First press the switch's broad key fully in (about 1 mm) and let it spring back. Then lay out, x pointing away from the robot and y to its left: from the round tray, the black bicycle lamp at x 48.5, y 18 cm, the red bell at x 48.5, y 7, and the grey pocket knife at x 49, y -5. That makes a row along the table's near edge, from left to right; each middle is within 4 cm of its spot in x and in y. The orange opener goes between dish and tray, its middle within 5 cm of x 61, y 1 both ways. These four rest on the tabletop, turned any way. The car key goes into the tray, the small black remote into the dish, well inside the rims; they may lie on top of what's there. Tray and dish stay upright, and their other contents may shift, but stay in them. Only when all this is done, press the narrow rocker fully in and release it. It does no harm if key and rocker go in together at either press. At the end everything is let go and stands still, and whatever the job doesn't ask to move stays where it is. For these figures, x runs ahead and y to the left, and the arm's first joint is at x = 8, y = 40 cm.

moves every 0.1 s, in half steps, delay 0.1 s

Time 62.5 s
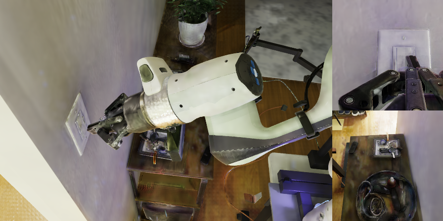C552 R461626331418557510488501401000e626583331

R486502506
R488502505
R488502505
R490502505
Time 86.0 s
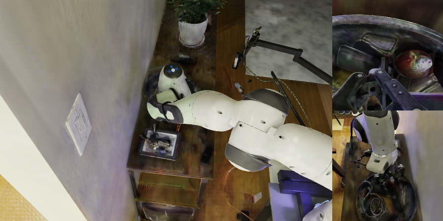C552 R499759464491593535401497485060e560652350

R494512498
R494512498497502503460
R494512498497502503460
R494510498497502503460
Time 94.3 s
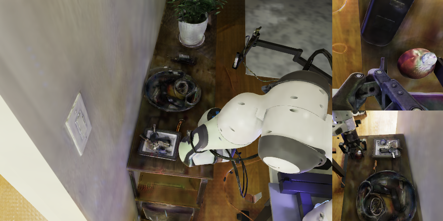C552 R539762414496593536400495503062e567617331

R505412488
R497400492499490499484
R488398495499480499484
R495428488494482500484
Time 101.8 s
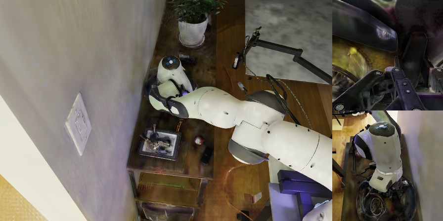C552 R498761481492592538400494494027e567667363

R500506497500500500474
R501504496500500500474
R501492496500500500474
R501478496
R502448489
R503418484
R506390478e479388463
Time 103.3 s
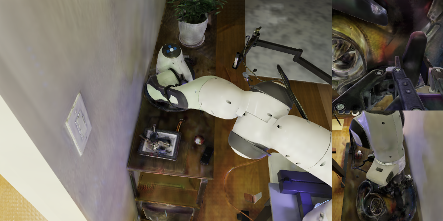C552 R497746480490592538401492494026e565654360

R522486490
R528500495
R531512501
R526518504
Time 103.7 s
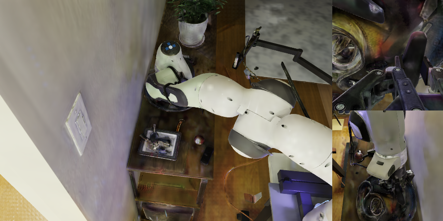C552 R497741477490592538401493493026e565650358

R513516506
R503508505
R495502506
R493498507
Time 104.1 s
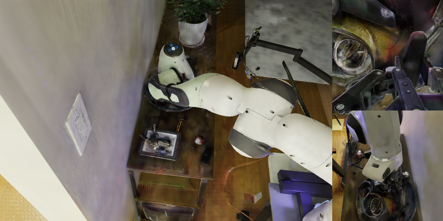C552 R500744477492592538400494494026e565649357

R495498506
R495500506
R495500506
R495500506
R495500506
R498502506
R499504504
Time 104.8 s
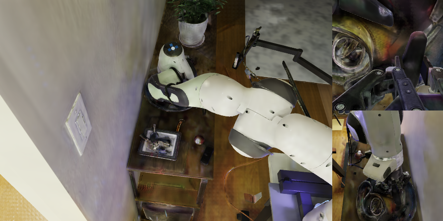C552 R499743478491592538400493494026e565649357

R502506504
R502506504
R502504504
hold
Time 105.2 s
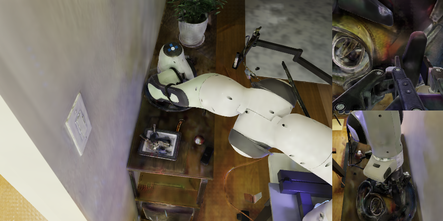C552 R499743478491592538400493493026e565650358

hold
hold
hold
hold
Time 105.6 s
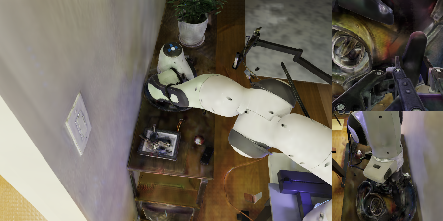C552 R499744479491592539400493493026e565650358

hold
hold
R523500477500506500490
R546500458500512500490
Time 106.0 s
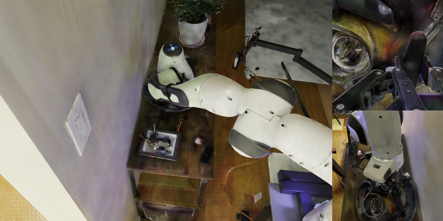C552 R499744479492592538400493494026e565650358

R567500437500516500490
R560494436499514501490
R568490421497516503490
R574486413496518504490
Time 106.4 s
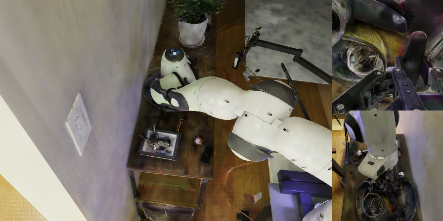C552 R505745475496591540400495500026e563647353

R585486407496520504490
R574488416496516504490
R577490413496518504490
R580492410496518504490
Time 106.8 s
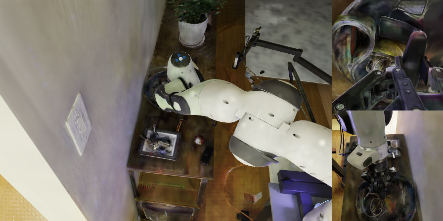C552 R514745468499592540400496508026e561639346

R586492406498520506490
R572494416498516506490
R573496412498516506490
R575498409498516506490
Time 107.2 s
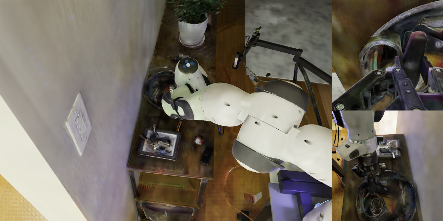C552 R523745460503592540402495517026e561633339

R585500404498518506490
R572498416497514503490
R573504412497516503490
R574508411498518506490
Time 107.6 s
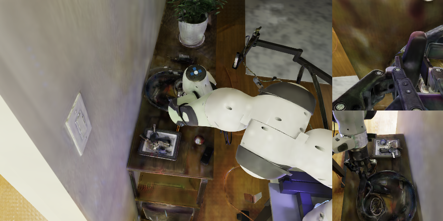C552 R532746452506592540403495525026e561629333

R581514406498520506490
R566510420499516504490
R551530433499510504490
R535552446499504504490
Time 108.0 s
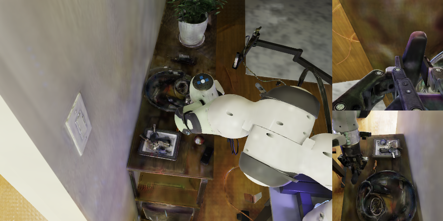C552 R540750444509592539406495534026e561627329

R527558454
R522560466
R520554478
R518544486
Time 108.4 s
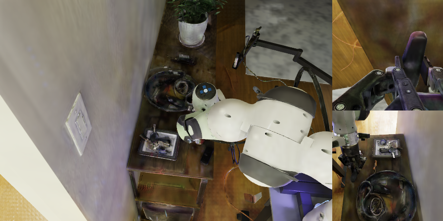C552 R542757439509592538407494537026e561628329

R512536489
R507526493
R502516494
R502510494
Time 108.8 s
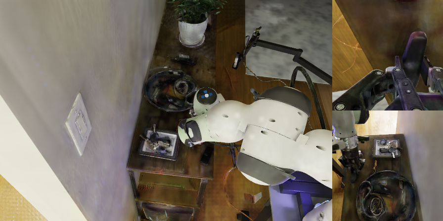C552 R544762439509592538407494537026e560630331

R502508494
R504508493501494501516
R504506493500496500516
R505504494500498500516
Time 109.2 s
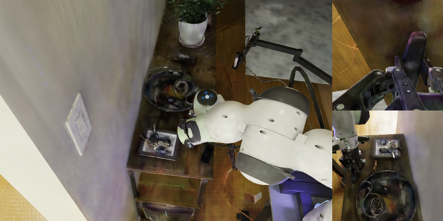C552 R544763439508592538407493536029e560631332

R505500494500498500510
R505486491
R505470488
R505440488
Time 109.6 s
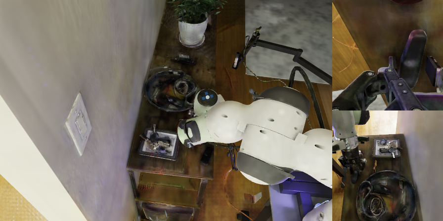C552 R544763439508592539407493536042e560631332

R505410486
R487396464483492501511
R469394438465484501511
R476420436466484502510
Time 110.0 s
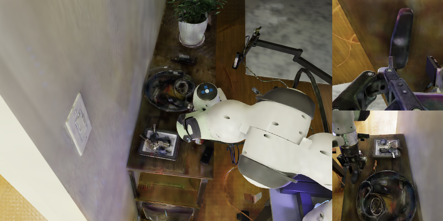C552 R541754441507592540406493534047e561627329

R491446447473490503500
R508470461483494501500
R518490468489496498500
R522498472493496496500
